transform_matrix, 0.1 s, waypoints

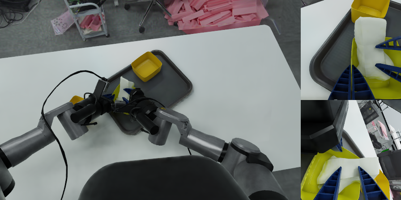R 492 55 78, 69 49 -54, 70 -24 68, 36. L 501 120 51, 59 -41 -70, -51 -86 8, 2. Camera 120 -21 904, 38 -4 -93, -9 -100 0
right matrix: -0.202 0.696 0.689 0.492 0.839 -0.241 0.489 0.055 0.506 0.677 -0.535 0.078; gripper: 0.036
left matrix: 0.631 -0.505 0.588 0.501 -0.305 -0.859 -0.411 0.120 0.713 0.080 -0.696 0.051; gripper: 0.002

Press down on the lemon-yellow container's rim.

right matrix: -0.186 0.709 0.681 0.489 0.842 -0.242 0.482 0.058 0.506 0.663 -0.552 0.069; gripper: 0.031
left matrix: 0.632 -0.498 0.593 0.501 -0.300 -0.863 -0.406 0.119 0.715 0.079 -0.695 0.052; gripper: 0.000
